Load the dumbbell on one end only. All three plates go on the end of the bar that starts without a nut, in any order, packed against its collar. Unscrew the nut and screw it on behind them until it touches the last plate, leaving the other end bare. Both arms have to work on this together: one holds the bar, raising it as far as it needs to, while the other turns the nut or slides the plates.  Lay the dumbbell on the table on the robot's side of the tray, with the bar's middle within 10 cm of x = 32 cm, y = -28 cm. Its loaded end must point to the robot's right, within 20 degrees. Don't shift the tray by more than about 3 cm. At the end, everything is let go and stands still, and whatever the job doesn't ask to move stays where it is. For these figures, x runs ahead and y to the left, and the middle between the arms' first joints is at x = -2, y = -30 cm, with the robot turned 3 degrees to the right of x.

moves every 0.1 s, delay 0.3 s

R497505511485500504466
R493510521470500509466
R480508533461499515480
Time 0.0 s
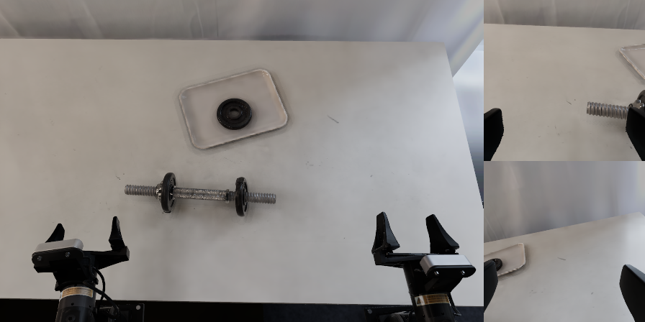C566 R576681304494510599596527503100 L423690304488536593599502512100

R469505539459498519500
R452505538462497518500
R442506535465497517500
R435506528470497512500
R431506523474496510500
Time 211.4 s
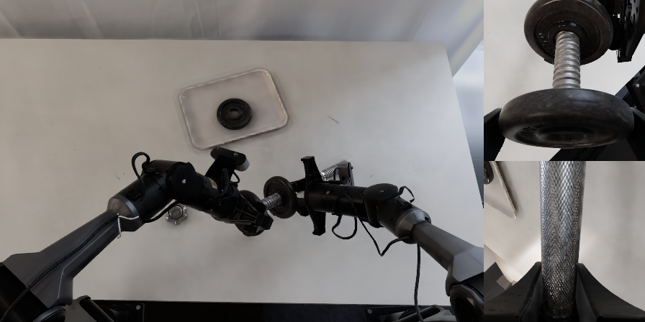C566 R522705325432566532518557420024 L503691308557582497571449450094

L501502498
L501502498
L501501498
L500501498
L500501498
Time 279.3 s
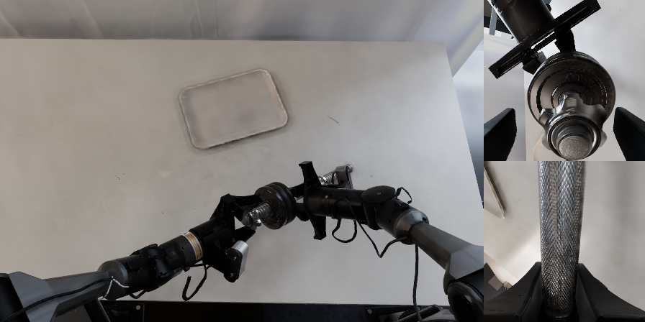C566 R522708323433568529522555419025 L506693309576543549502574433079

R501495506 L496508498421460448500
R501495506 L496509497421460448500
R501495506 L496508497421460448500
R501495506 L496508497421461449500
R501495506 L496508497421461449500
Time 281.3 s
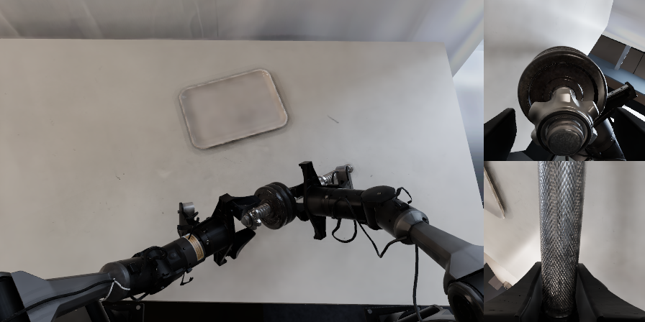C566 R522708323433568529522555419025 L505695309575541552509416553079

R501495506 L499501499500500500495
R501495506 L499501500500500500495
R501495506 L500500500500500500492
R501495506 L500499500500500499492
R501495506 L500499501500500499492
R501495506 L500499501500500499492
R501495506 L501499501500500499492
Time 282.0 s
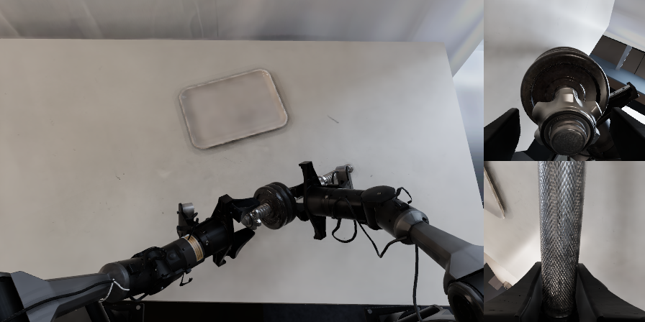C566 R522708323433568529522555419025 L504696308575541551510416553069

R501495506 L501499501501500499492
R501495506 L500499501501500500492
R501495506 L500500501500500500492
R501495506 L500501500500500501492
R501495506 L500500500500500500492
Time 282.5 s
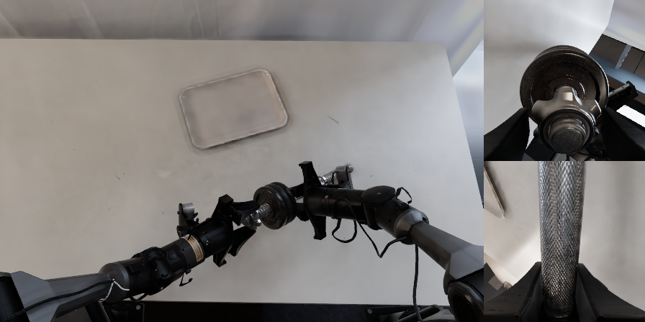C566 R522708323433568529522555419025 L505695308576540551509415553055

R501495506 L500501500500500500495
R501495506 L500500501500500500495
R501495506 L501500500519510513506
R501495506 L501499500538520527500
R501495506 L501499500556530539500
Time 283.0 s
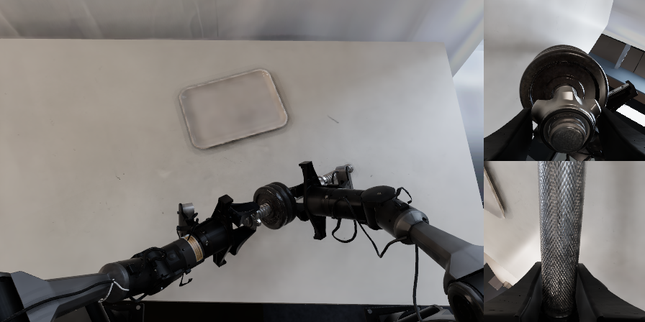C566 R522708323433568529522555419025 L505696308576540551509416553052

R501495506 L500499500565534545500
R501495506 L500499501569536547500
R501495506 L501499500571538548500
R502495506 L501498500571538548500
R502495506 L501498499572539548500
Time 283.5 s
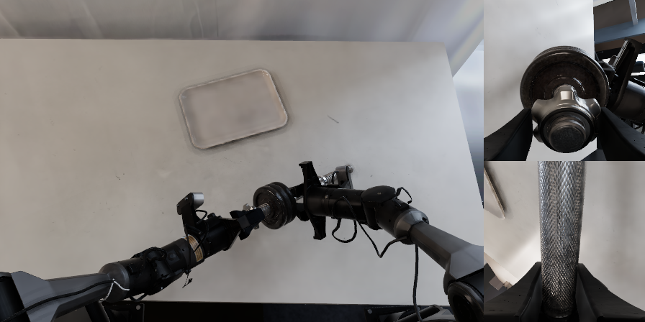C566 R522708323433568529521555419025 L504696308576542550553416489052

R502495506 L502498500568536545500
R502495506 L503499501564534543500
R502495507 L503498501565535543500
R502495507 L503498501567536545500
R502495507 L503498500569538547500
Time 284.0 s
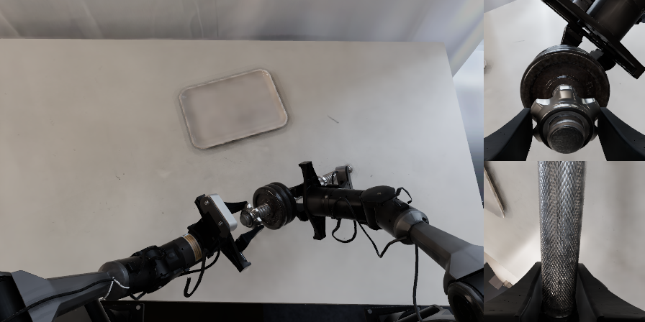C566 R522708323433568529522555419025 L504696309575545549549511414052

R502495507 L503498500570538548500
R502495507502502501490 L503498500570538548500
R502495507502503501490 L502498500570538548500
R502495507501503501490 L502499499548526533500
R502495507501503501490 L502499499525514517500
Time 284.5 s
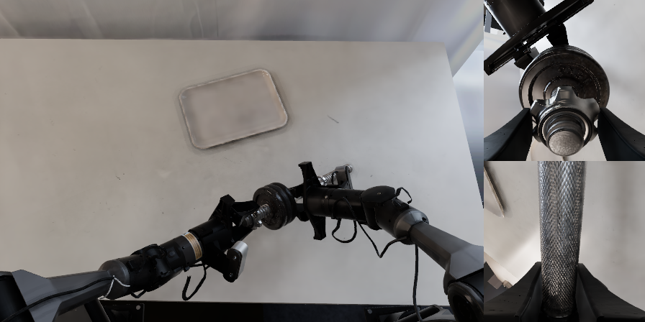C566 R522708323433568528522555420024 L505695309573545551466589471052

R502495506501503501490 L502499499507504505500
R502495506501503501490
R502495506 L501499499
R502495506
R502495506
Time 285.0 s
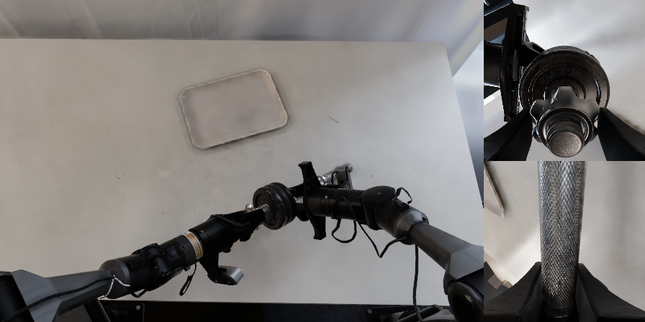C566 R522708323433568529522556420024 L505695309573544552440578518052

R502495506
R502495507
R502495507501503501490
R502495507501503501490
R502495507501503501490
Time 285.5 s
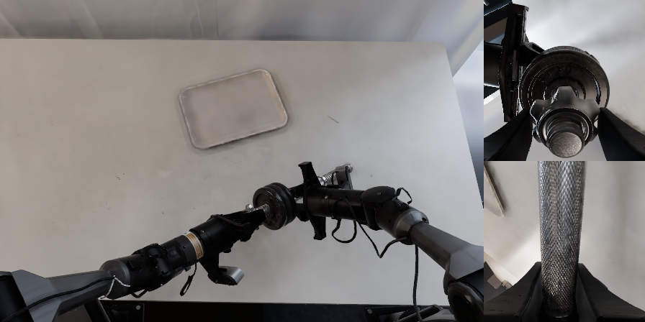C566 R522708323433568529522556420024 L505696309573545552440578518052

R502495507501503501490
R502495507501503501490 L501500499500501500528
R502495507501503501490 L500501499500501500528
R502495507501503501490 L500501500476487483517
R502495507501503501490 L499501501451473466500
R502495506 L499500501432463453500
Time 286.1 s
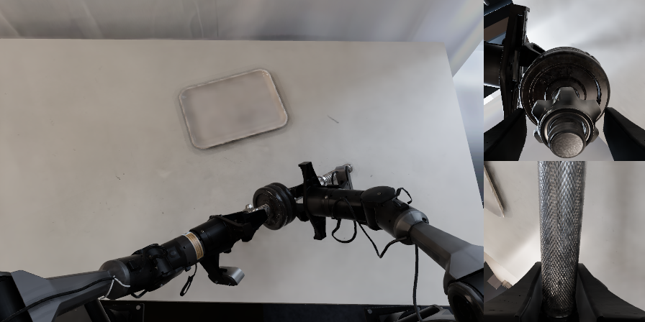C566 R522708323433568529522556420024 L505695309573545551440578517078

R501495506 L499501502425459448500
R502495506 L498501501423459447500
R502495506 L498502501422458446500
R501495506 L497504501422458446500
R501495506 L497504501422458447500
